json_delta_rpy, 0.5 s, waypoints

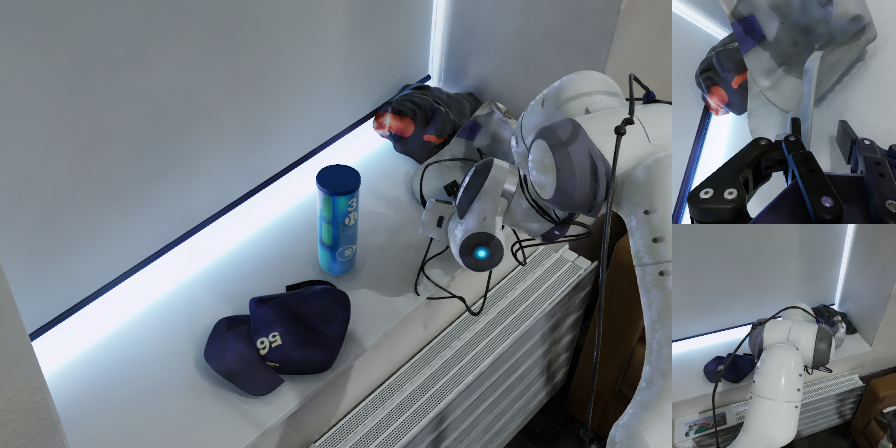R 713 -291 54, 70 -55 -45, -64 -21 -74, 36. Camera -168 588 1081, 63 -41 -66, -55 -84 0

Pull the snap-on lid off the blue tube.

{"arm": {"position": {"x": -42.6, "y": 47.4, "z": 27.7}, "rotation": {"roll": -0.5, "pitch": 2.2, "yaw": 2.0}, "grip": 0.55}}
